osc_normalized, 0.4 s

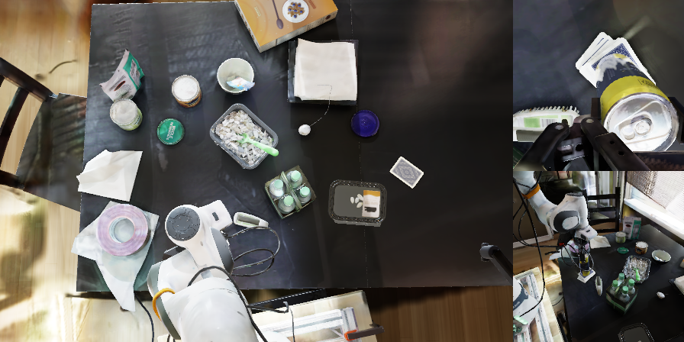R 360 107 141, -2 0 -100, 42 91 -1, 58. Camera 283 -24 1352, 18 -4 -98, -20 -98 0

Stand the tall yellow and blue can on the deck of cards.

[0.002, 0.001, 0.002, 0.000, 0.000, 0.000, 0.60]
